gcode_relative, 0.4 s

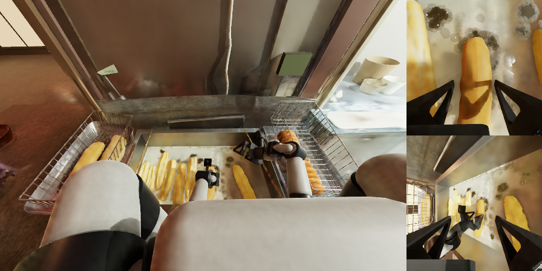R 480 -123 257, 48 58 -66, -1 -74 -67, 90. L 450 36 46, 42 -14 -90, -13 -99 10, 81. Base. Camera 63 63 841, 68 0 -73, -1 -100 -2

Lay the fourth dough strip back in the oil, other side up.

T1 G91 G1 X0.0 Y0.0 Z0.0 A0.0 B0.0 C0.0 S90.0
T2 G91 G1 X7.5 Y13.9 Z73.1 A-7.3 B-1.2 C0.7 S90.0
